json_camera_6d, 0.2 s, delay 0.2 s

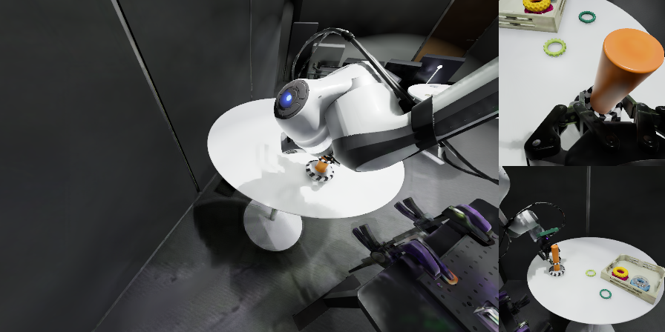R 271 -34 516, 60 23 77, 55 58 -60, 61. Camera 437, 1 -69 -72
{"arm": {"position": [0.271, -0.034, 0.516], "rotation": [0.585, -0.780, -0.223, 0.549, 0.583, -0.599], "gripper": 0.061}}

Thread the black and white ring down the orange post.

{"arm": {"position": [0.268, -0.017, 0.543], "rotation": [0.588, -0.772, -0.240, 0.560, 0.603, -0.568], "gripper": 0.021}}
